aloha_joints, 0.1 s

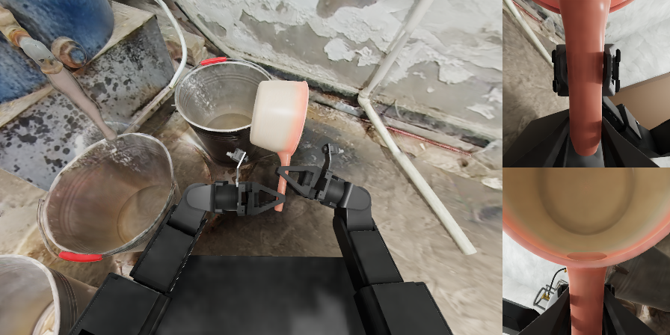R joints 1 2 5 -77 -97 38 68, 460 -34 387, 28 93 23, 41 10 -90, 29. L joints -1 -9 -20 88 82 -27 -65, 407 -26 363, 4 -99 -11, -43 -11 90, 30. Torso joints 300. Base. Camera 220 24 823, 50 2 -87, 1 -100 -1
[-0.009, -0.150, -0.349, 1.536, 1.425, -0.464, -1.138, 0.30, 0.012, 0.043, 0.092, -1.352, -1.699, 0.669, 1.187, 0.29, 0.300, 0.000, 0.000, 0.000]

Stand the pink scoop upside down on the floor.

[-0.008, -0.147, -0.350, 1.535, 1.422, -0.459, -1.138, 0.00, 0.012, 0.043, 0.091, -1.352, -1.700, 0.670, 1.185, 0.56, 0.300, 0.000, 0.000, 0.001]
